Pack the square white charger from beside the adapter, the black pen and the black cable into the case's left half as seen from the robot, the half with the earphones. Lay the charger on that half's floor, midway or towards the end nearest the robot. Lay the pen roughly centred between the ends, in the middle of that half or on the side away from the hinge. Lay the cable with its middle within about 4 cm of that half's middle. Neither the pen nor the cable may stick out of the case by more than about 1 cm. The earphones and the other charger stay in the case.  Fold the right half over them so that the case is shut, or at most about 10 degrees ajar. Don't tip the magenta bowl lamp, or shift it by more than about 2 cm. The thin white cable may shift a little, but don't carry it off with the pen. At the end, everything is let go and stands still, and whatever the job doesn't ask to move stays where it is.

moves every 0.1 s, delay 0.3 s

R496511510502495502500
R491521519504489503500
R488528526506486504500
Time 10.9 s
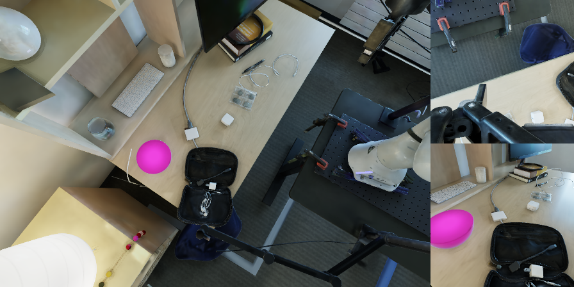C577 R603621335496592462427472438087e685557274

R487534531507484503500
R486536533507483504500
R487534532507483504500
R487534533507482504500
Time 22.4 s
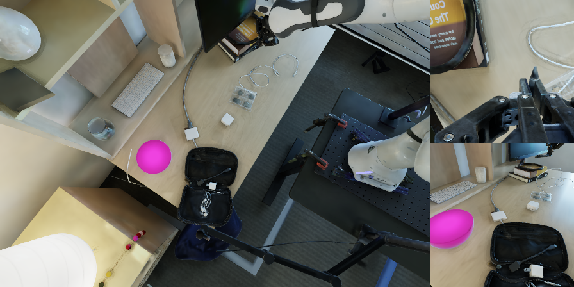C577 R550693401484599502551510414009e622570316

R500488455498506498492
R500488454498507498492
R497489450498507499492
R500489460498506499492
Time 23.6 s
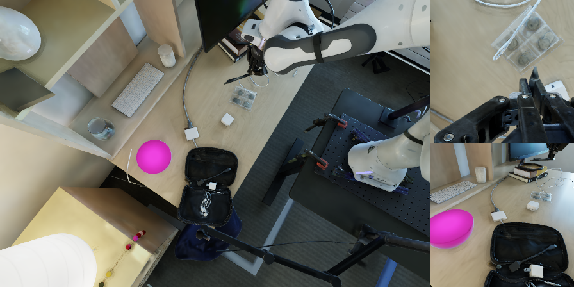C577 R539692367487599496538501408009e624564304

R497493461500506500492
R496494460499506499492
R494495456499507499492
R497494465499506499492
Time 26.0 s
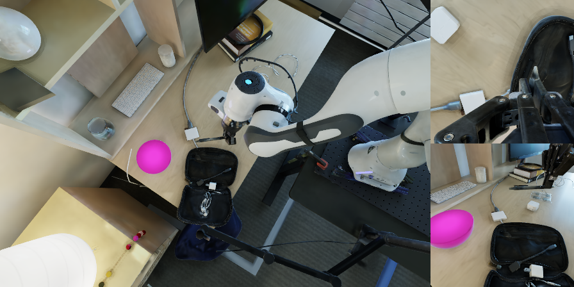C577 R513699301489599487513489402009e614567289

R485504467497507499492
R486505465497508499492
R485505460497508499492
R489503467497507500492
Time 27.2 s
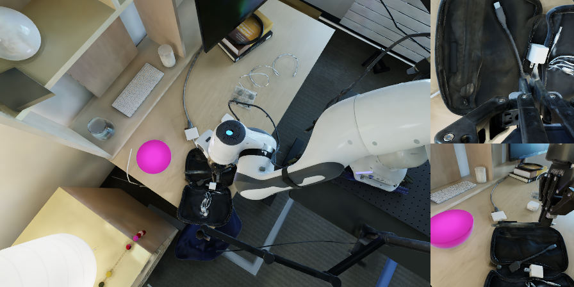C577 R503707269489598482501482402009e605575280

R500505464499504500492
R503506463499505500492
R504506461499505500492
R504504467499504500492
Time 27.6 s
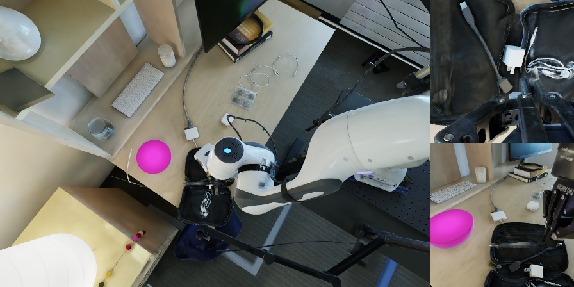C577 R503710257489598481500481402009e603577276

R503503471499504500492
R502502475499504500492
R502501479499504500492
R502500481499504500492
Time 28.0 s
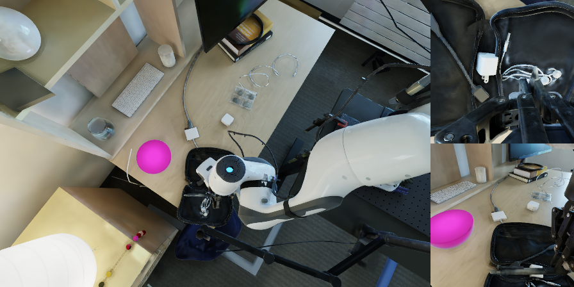C577 R504713246489598481498481402009e602579273

R502499483499504500492
R502498486499503500492
R502498488499503500492
R501497489499503500492
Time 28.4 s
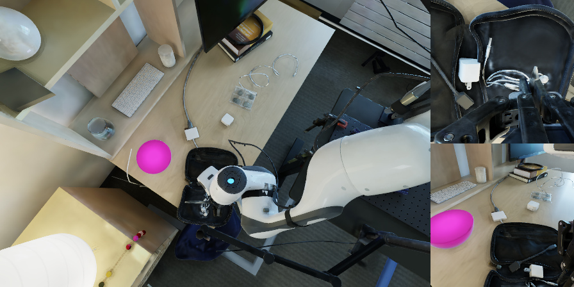C577 R505715241489597481497480402009e602580270

R501497489499503500492
R501497489500504500492
R501497491500503500492
R501496494500503500492
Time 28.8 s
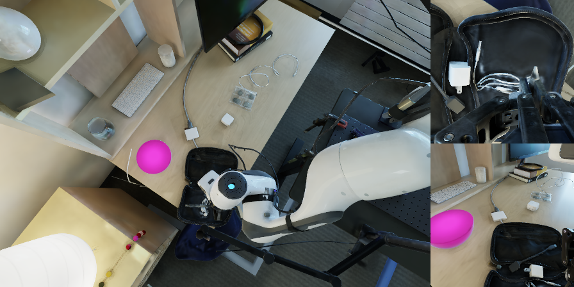C577 R505716238489597480497480402008e601580269

R501496497
R501495499500503500492
R501495500
R501495500
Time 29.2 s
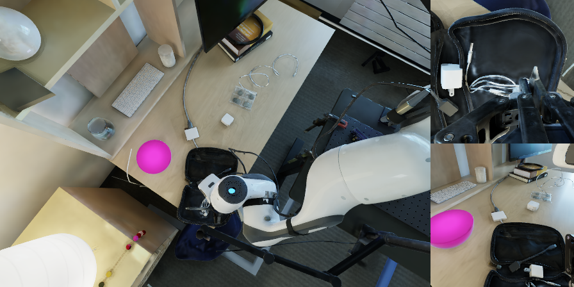C577 R505716235489597480496480402008e601581268

R501495500
R501495500
R502495500
R502496501
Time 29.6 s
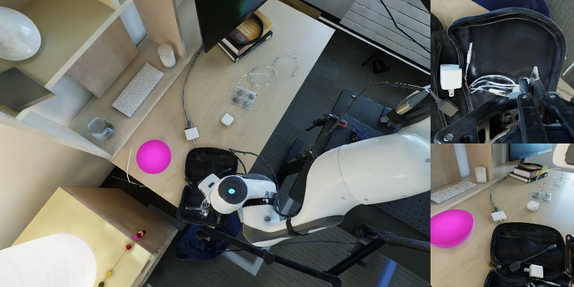C577 R505716235489597480495479402008e601581268

R503497501
R503498502
R504499501
R504500501
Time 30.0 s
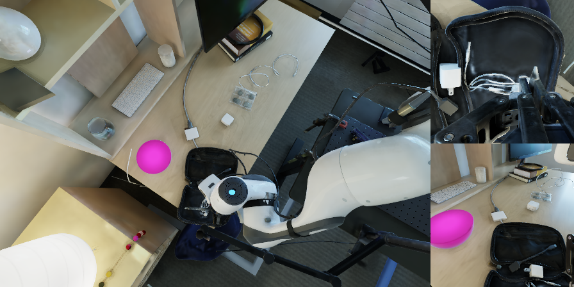C577 R505715235488597480494479402008e602581267

R504500501
R503500500
R502500500
hold
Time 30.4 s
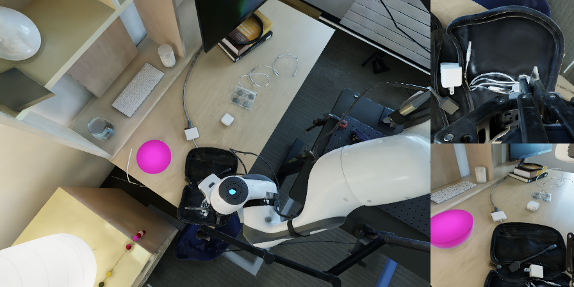C577 R505715235488597480494480402008e602580268

hold
hold
R501514494
R502526489
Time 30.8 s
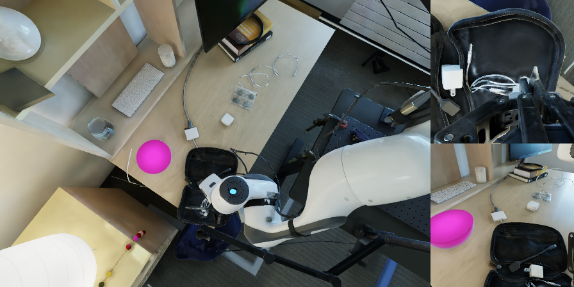C577 R505715235488597480494480402008e602580267

R502534485
R498532487
R495532489
R492529491
R489526492
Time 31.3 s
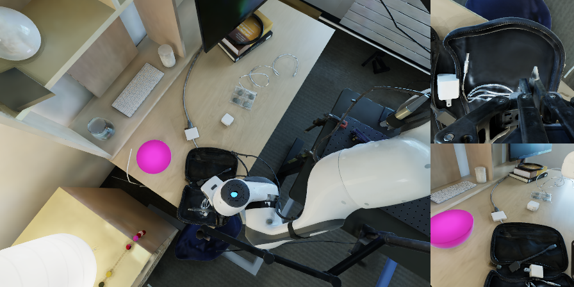C577 R508720233490598481494480402008e601582266

R488523492
R487521492
R488519492
R488518493
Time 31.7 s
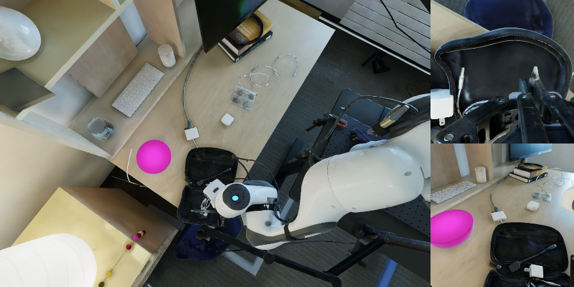C577 R509727232490598481494481402008e598586265

R488517493
R489517493
R489516493
R489513494
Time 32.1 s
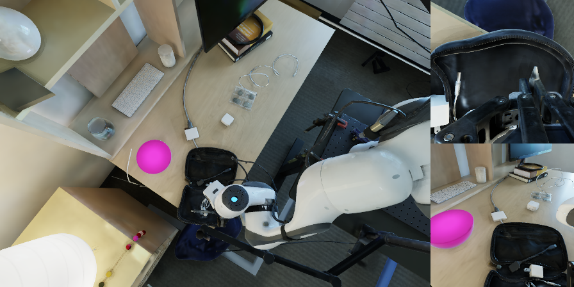C577 R509730231490598481494481402008e597588264

R489510494
R489508495
R490507495
R492507496
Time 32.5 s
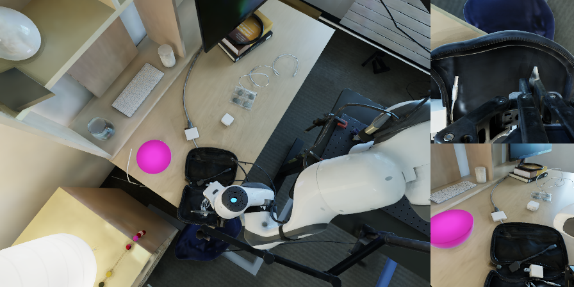C577 R509732231490598481494481402008e596590264

R494506498
R496504499499500500514
R498501500499500500511
R501500501500500500511
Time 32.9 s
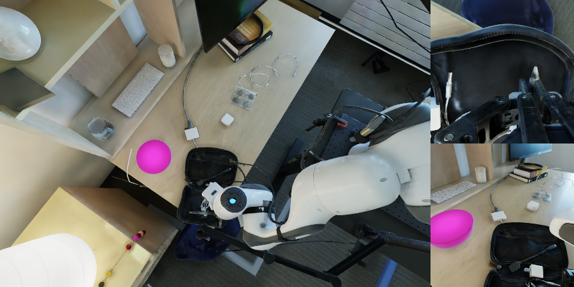C577 R507734229489597481494480402008e595591263

R502500502
R501499501
R501498501
R501498501
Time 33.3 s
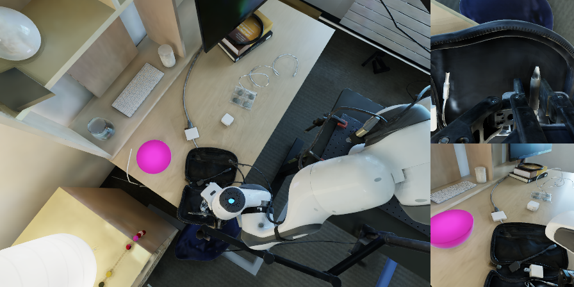C577 R506734229488597480494479402020e594593264

R501498501
R502498501
R502499501
R502499501
R502499501
R502499501
R502499501
R502499501
R502499501
R502498501
R501498500
R501498500
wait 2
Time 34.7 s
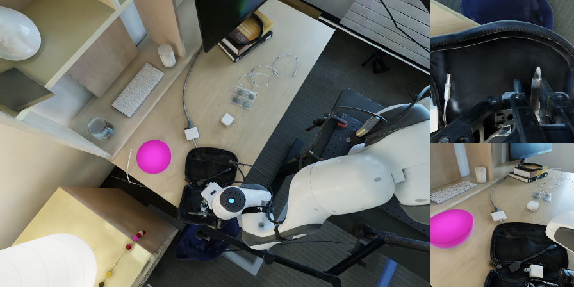C577 R506734229488597480494480402020e594592264

hold
hold
hold
R501487503
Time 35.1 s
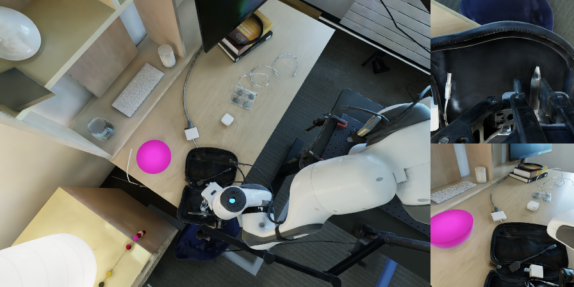C577 R506734229488597480494480402020e595591264

R503474505
R503462517
R504456528500498499500
R505460540500497498510
R504467547501495498510
R504475550501495499508
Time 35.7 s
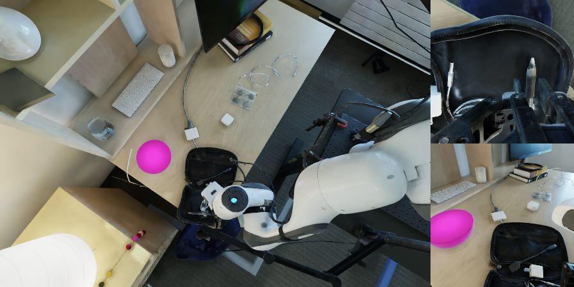C577 R505726231486597480495479402020e597587266

R505485537501496498500
R505487534500495498507
R503486534500494498507
R501483539500494499505
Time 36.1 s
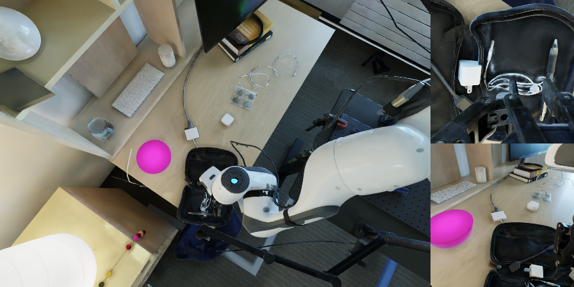C577 R505717245486597481498480402030e601580272

R501485531500495499500
R503486534500495499508
R505488536500494499508
R506488541500493499506
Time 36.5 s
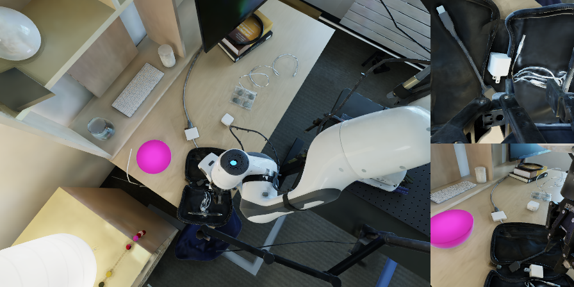C577 R504713256487597481503481402037e603577277

R505491532500494499500
R507493534500491500506
R509495535501488501506
R511496540501485501505
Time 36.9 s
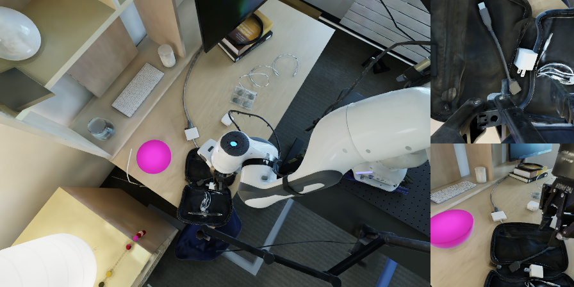C577 R504710268487597482508483402045e605575282

R509496532501488500500
R510498533501488501506
R511499534501486501506
R513501539501484501500
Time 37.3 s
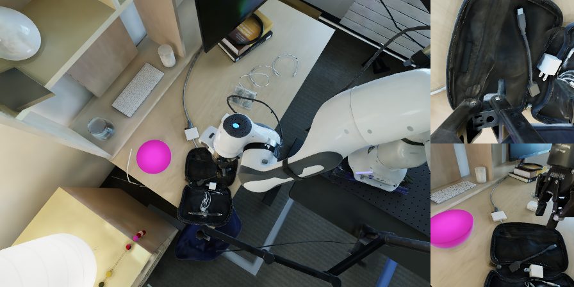C577 R506709280487598482519485403051e606574286

R510500531501488501500
R510501533501488501505
R510501534501487502505
R511501539501485502500
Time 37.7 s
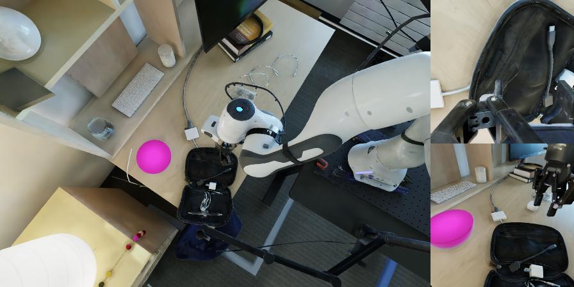C577 R510710291487598483532488406057e608573291

R508500532501488502500
R508501534501488502506
R509501535501486502506
R510502540501485503505
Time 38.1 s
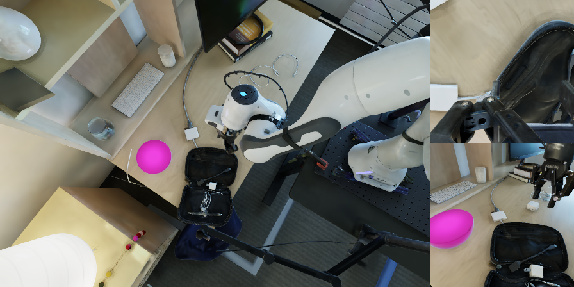C577 R513711302488598483544490411062e609573296

R508501532501488502500
R508501534501488502506
R508502535501487502506
R508502537501486503506
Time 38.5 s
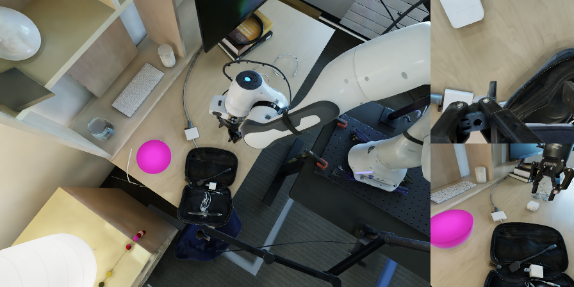C577 R516712313488598484555493417068e610572300

R506503532501488502500
R505503529500489502506
R504504524500490501506
R502504521500491501500
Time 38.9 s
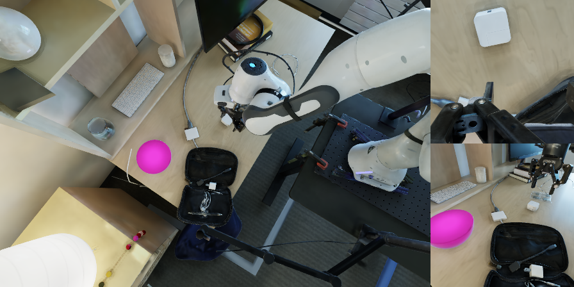C577 R519712324487598485565497424074e612573305

R501505519500493501500
R500505516499494501500
R499505513499495500500
R498505512499495500500
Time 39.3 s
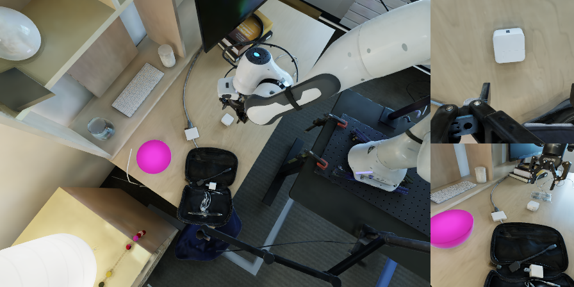C577 R521712331487598485572499430081e613573308

R497505511499496500500
R497505511499496500500
R496505511498496500500
R495505509498497500500
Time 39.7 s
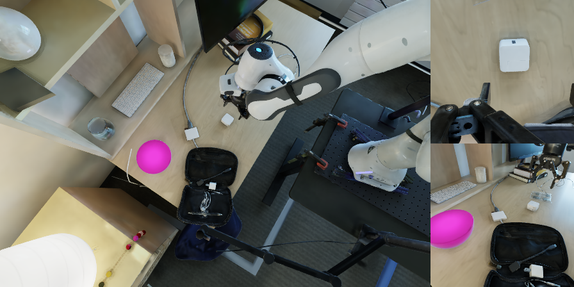C577 R523713334487598486575501433081e613573309

R494504507
R493504505
R492504503
R492504503
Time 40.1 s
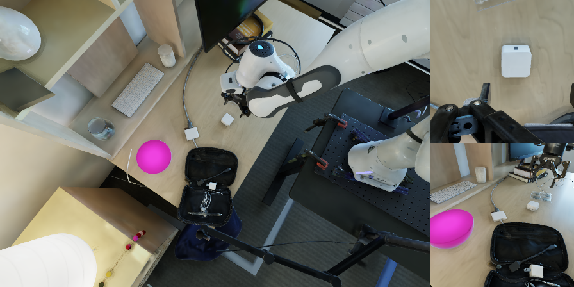C577 R524713337487598486576501435081e614573310

R492504503
R493503504
R495503503
R497502502
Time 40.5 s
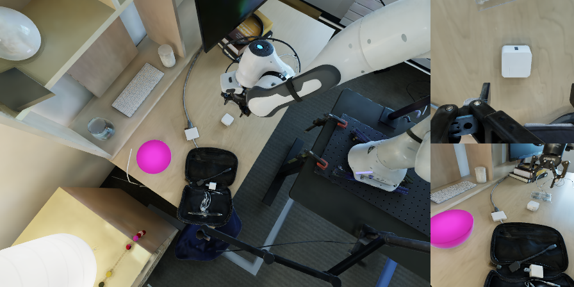C577 R523713337487598485577500436081e613573311

hold
hold
R501498498
R501498499
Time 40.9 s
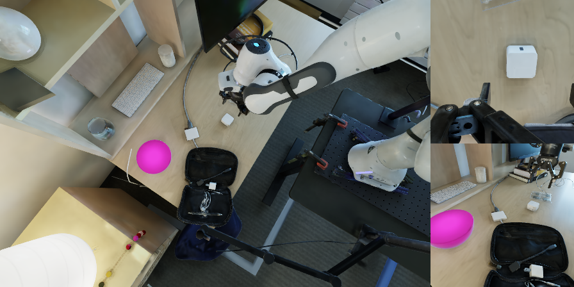C577 R522714338487598484577500436081e612575312

R502498499
R502498500
R502498500
R502498500
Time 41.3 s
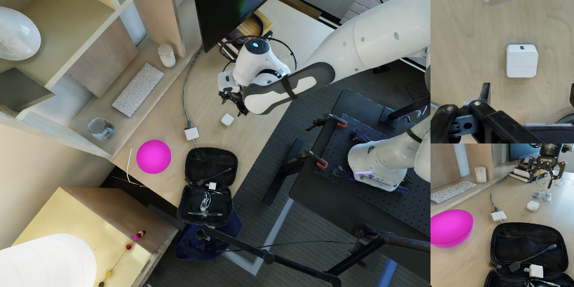C577 R521714338487598484577500436081e612575312

R502498500
R502498500
R502498500
R502499500
R502499500
R502500499
R502500499
R502500499
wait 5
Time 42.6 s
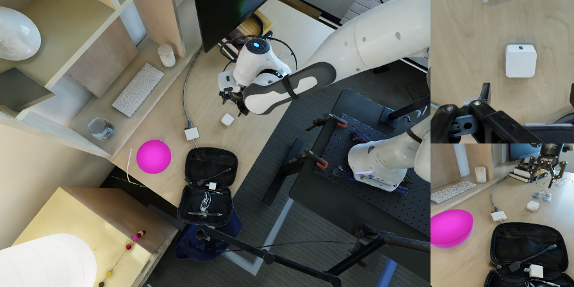C577 R522714337487598484577499436081e612575312

R498515499
R497530497
R495532497
R491543497501499501494
R488549496501499502494
R486541497501499502495
R484537497
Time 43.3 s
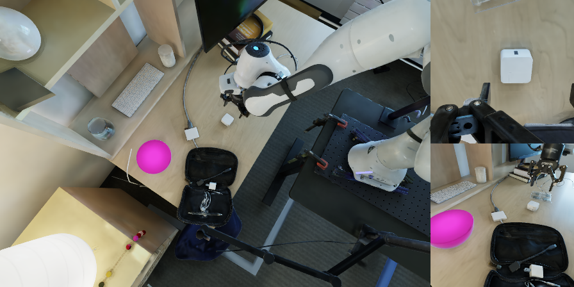C577 R524720336489598483577498436079e610577313

R482531498501499503500
R481529498501499503500
R482530498501499503500
R484524499501499502500
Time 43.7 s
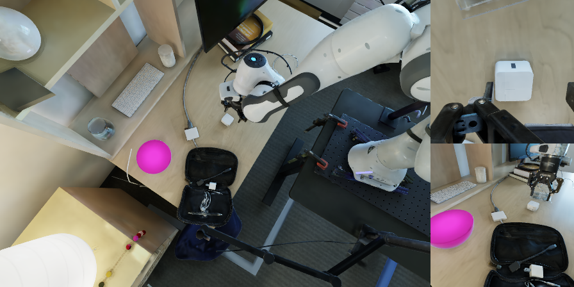C577 R524729335489598483577497436074e606582316

R485519500502499502500
R486513501502499502500
R487509502502499502500
R488508502502499502460
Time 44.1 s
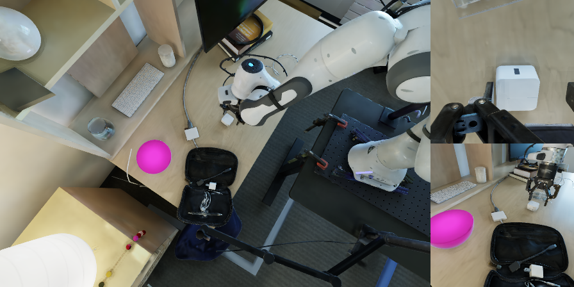C577 R523735334489598482577497436074e604586317

R489508503502499502460
R491508502501499502460
R494507502501499501460
R497504501501499500460
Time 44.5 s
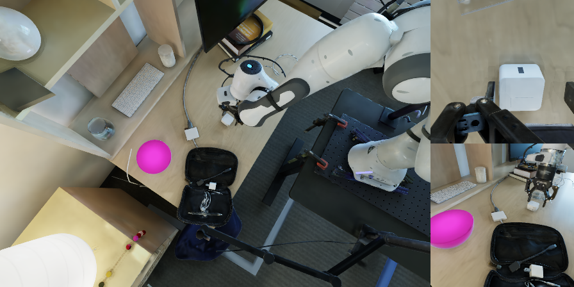C577 R521735334488598483577499436062e603587317

R499502501501499500460
R501502500500499500460
R501502500500500500460
R501502500
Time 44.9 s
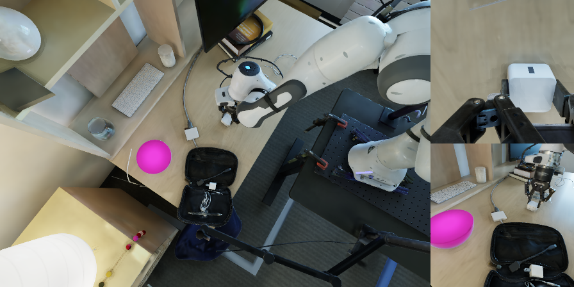C577 R519736334487598484577500437046e602589317

R501502500
R501502500
R501502500
R500483490500498500490
R499464479500496500490
R498447466500494500490
R499432455500493499490
R504436449499493498490
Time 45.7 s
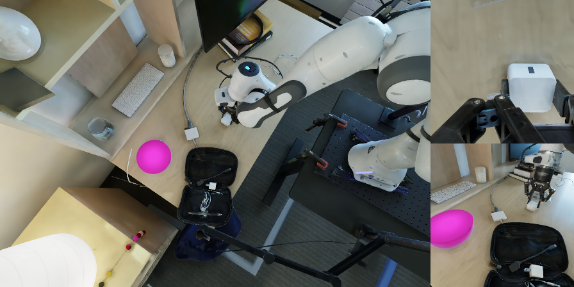C577 R518736333487598484579501438046e602587315

R509446448499493497490
R513458450499493497490
R513471451499492497490
R512479451500492497490
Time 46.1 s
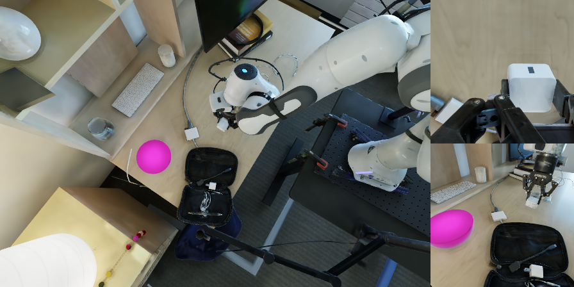C577 R513721320487598483584502446046e605581309

R511483451500492497490
R510486450500492497490
R508487450499492497490
R508487452499492498490
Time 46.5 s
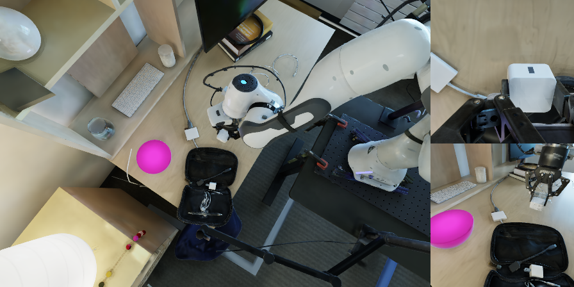C577 R513717306489598482589502455046e607576304

R507487452500492498490
R507488453500492498490
R506489453500492498490
R506490452500492497490
